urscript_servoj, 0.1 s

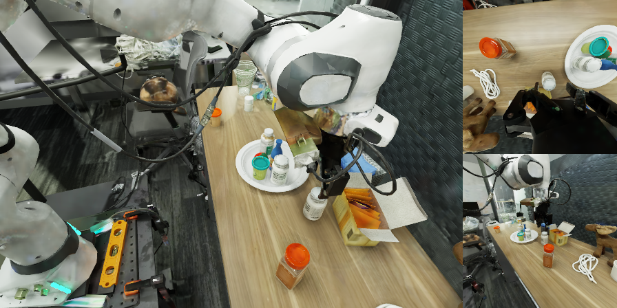R joints -9 14 3 -106 -3 121 4, 617 -72 118, 0 -2 -100, 16 99 -2, 68. Camera 341 -361 549, 19 69 -69, 97 -26 0
servoj([-0.1591, 0.2490, 0.0565, -1.8549, -0.0493, 2.1174, 0.0762])
rq_move(46)

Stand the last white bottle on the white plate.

servoj([-0.1713, 0.2956, 0.0569, -1.8046, -0.0245, 2.1116, 0.0482])
rq_move(44)
